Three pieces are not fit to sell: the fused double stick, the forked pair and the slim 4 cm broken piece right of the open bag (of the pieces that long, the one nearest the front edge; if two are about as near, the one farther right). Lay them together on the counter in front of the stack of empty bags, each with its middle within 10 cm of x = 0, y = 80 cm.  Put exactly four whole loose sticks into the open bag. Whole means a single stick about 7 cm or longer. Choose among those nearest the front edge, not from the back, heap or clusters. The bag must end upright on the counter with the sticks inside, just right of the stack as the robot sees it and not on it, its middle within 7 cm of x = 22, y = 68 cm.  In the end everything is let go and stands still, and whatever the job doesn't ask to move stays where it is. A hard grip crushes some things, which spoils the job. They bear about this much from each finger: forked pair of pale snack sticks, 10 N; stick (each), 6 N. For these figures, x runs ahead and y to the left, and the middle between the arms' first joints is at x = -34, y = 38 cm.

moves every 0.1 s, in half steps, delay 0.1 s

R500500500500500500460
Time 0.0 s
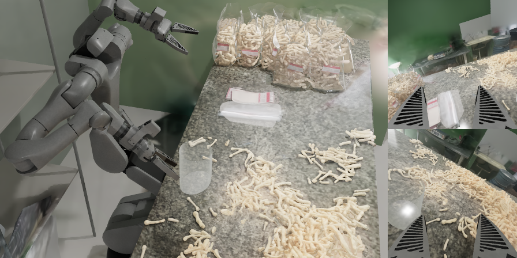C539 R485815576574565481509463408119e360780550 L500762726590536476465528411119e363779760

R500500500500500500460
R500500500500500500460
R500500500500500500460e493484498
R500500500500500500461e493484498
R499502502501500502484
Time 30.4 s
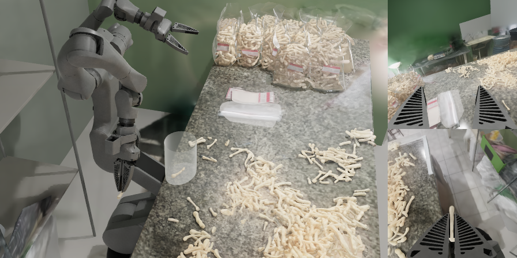C539 R435822561491591458414514549009e418686562 L500762726590536476465528411119e363779760

R643474687539526481500e555512512
R640456721547526483500e555514512
R612444710548520487500e544514511
R567454643533512493500e528510505
R526480559514504498500e515506500
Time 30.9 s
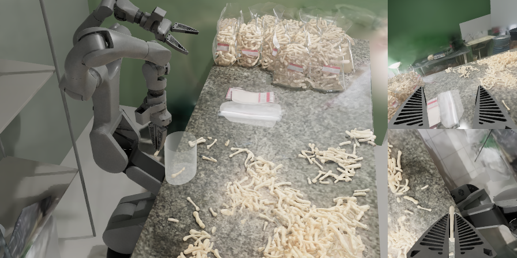C539 R465812610500600493427505568009e428687565 L500762726590536476465528411119e363779760

R505498509
hold
hold
hold
hold
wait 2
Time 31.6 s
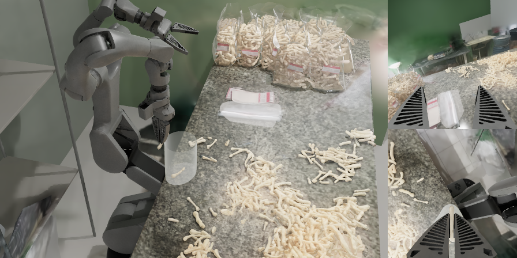C539 R467811614500600497427502569009e431688566 L500762726590536476465528411119e363779760

hold
R519498526502502499500e521500515
R551494582506504498500e558500547
R552498600508504500500e567504557
R527506555e537504531
R506506515
R501502504
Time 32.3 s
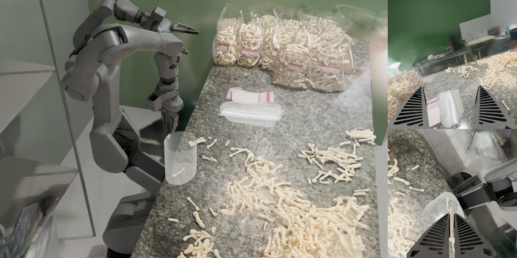C539 R475810628501600501428500570009e439688573 L500762726590536476465528411119e363779760

R501500504
R499500504
R499500504
R499500504
hold
hold
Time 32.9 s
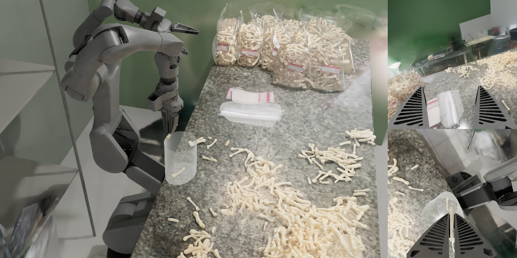C539 R475810628501600501429500570009e441690573 L500762726590536476465528411119e363779760

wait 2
R510522497e512510499
R531576492499502498500e543538497
R547646483e579578495
R536694486e599610498
R509708495e596626501
R488684503e576620505
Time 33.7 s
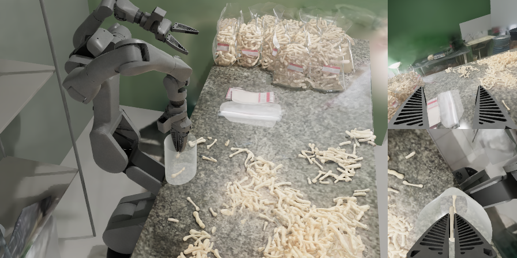C539 R485839626503600501429502571009e453703573 L500762726590536476465528411119e363779760

R479626508502498506500e549586504
R485556504e521540503
R496516499
R501504498
R501504498
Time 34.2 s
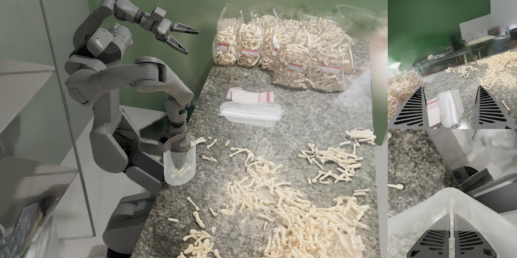C539 R483860627501600502429499570008e462718573 L500762726590536476465528411119e363779760

R501504496
R501502496
hold
hold
hold
R500500500500500500520
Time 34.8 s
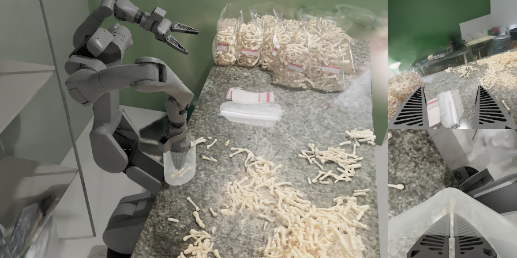C539 R483860627501600501429499570008e462717573 L500762726590536476465528411119e363779760

R500498500500500500519
R500472500500500500511
R500444500
R498406501
R500384500
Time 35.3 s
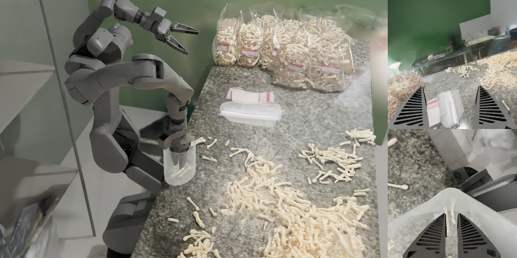C539 R483853626500600502429499571026e459713573 L500762726590536476465528411119e363779760

R502376499
R502376499
R505376497
R509376494499502498500
R528396466498516499500
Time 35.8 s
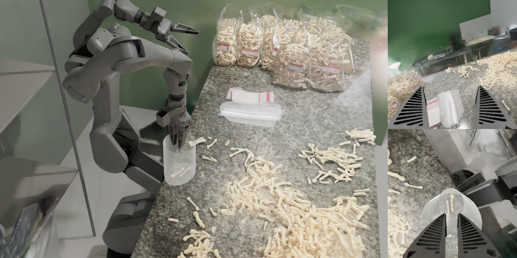C539 R483824626500600502429499570026e449697572 L500762726590536476465528411119e363779760

R548414440496530499500
R557424427494538500500
R557426427494538502500
R534456458498520501500
R508484490e493486512
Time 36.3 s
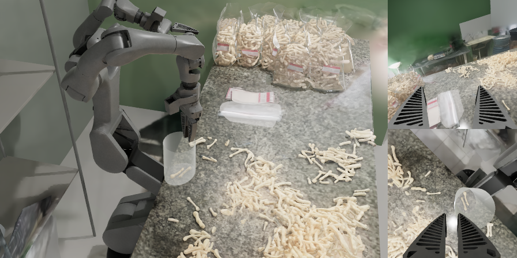C539 R495805611500600498450501586026e443691573 L500762726590536476465528411119e363779760

R496496501e493486512
R500494500
R500498500
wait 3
R506508492502504499500e502506493
R522540465506518498500e507532463
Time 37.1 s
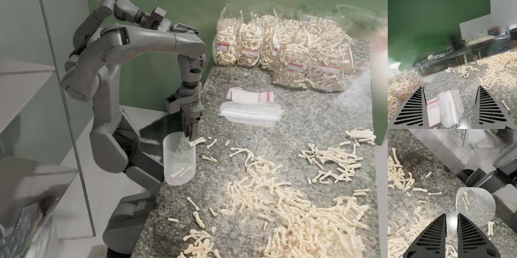C539 R495804611500600499451501587026e442692572 L500762726590536476465528411119e363779760

R534586425511538501500e511572425
R523634390514554505500e509608400
R490672360509564512500e491630390
R441694348503568520500e477640398
R399692355498564523500e463630415
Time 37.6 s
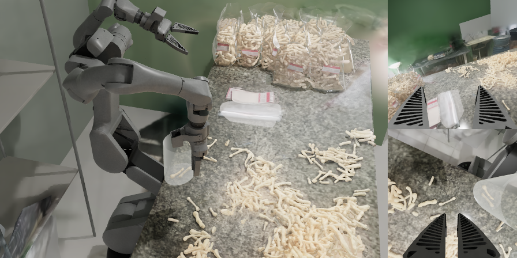C539 R498832583497600503489496599026e441710555 L500762726590536476465528411119e363779760

R382660384496552524500e456606437
R410602433498534517500e468568465
R456546476500514508500e486530485
R489512497
hold
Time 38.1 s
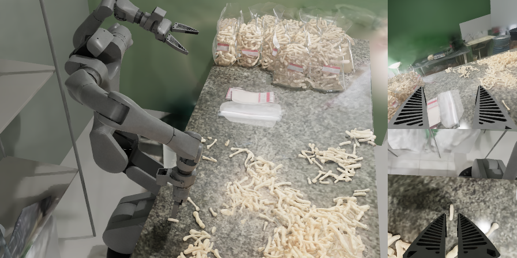C539 R480859563485599503520500598026e434729543 L500762726590536476465528411119e363779760

hold
hold
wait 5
L500500500500500500460
L500500500500500500460
L500500500500500500460
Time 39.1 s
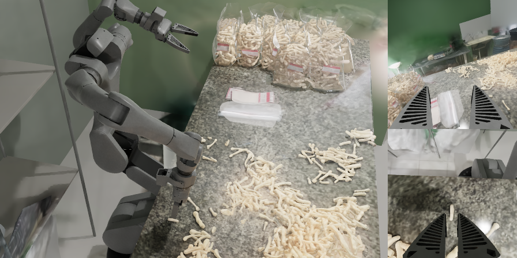C539 R480859563485599503520500598026e434730543 L500762726590536476465528411086e363779760

L500500500500500500460e489494490
L500500500500500500461e489494490
L501500502500500500485
hold
hold
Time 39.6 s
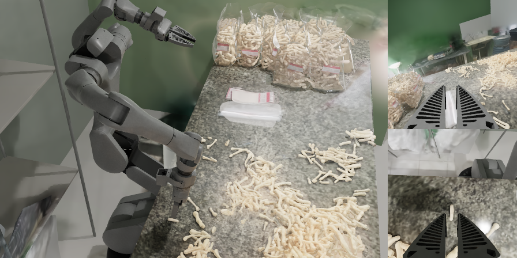C539 R480859563485599503520500598026e434730543 L500762726590536476465528411024e362778759

hold
hold
L501500498e501496504
L507498488502506499500e512494522
L514500474506516500500e531488546
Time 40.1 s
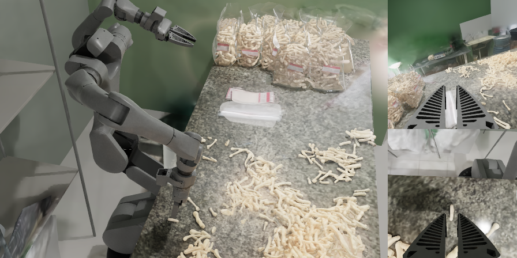C539 R480859563485599503520500598026e434730543 L501762725590536476465529411024e363778761

L520500466511524501500e549484568
L524506452513530503500e569478581
L528514443516532504500e590472588
L533524437518534506500e606464588
L536534432523536508500e621452582
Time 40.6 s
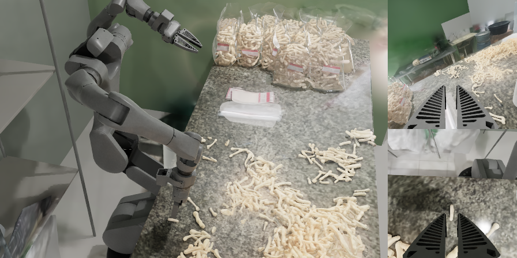C539 R480859563485599503520500598026e434730543 L507765715582542460445536424024e379772778

L537546428528536511500e633440572
L537560430532536512500e639432554
L535570437534532512500e637430534
L531576444536528511500e633428516
L527578455538524511500e625428502
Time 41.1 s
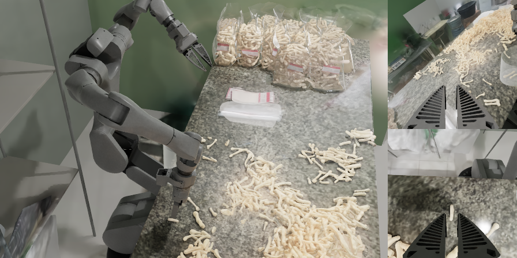C539 R480859563485599503520500598026e434730543 L517781699563562452423544454024e412757792

L525576469537520509500e611432489
L522568480535518507500e592440482
L516558490528514505500e573452478
L514542496521508503500e551464482
L506526498513504503500e532476487
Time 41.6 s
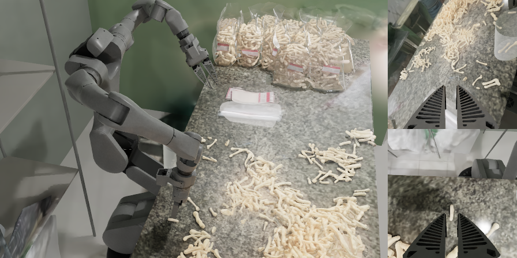C539 R480859563485599503520500598026e434730543 L523799693551578464414548480024e436743790

L504508499506502500500e515490494
hold
hold
hold
hold
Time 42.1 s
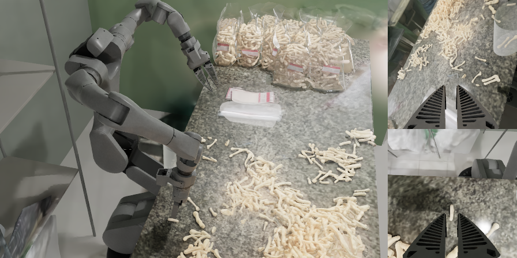C539 R480859563485599503520500598026e434730543 L524801693550580467414548483024e439740788

hold
Le500502500
L500502500e500502500
L502502499e502504499
L504508499e504508499
L506508498500502500500e506510498
L506506498499502502500e508510500
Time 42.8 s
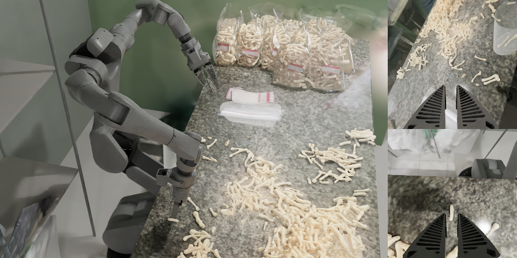C539 R480859563485599503520500598026e434730543 L524803693550580467413547484024e440741788

L504508493e512510497
L510506491498502501500e514512496
L512506491e515512496
L512506491498502501500e517514495
L513506488499504502500e521514494
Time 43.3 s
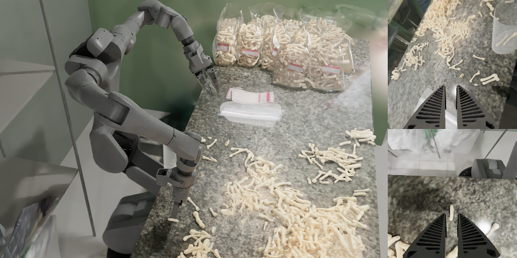C539 R480859563485599503520500598026e434730543 L525808692547582467412544485024e443744787

L515502486e523512494
L518498483499504498500e525512493
L516502483500506500500e527512493
L518496483500506500500e527510493
L515502479500506500500e529510492
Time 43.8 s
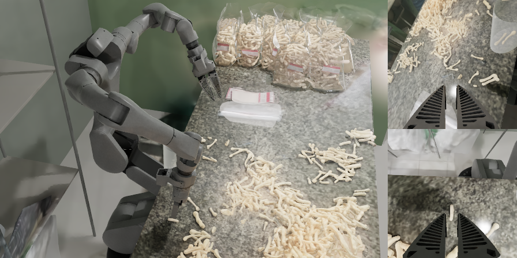C539 R480859563485599503520500598026e434730543 L527813690542584466409541489024e450747786

L519494476499506498500e531508492
L515496477500508500500e530506490
L517492477502508499500e532502489
L515496477502508499500e534498489
L519482478501508496500e530496488
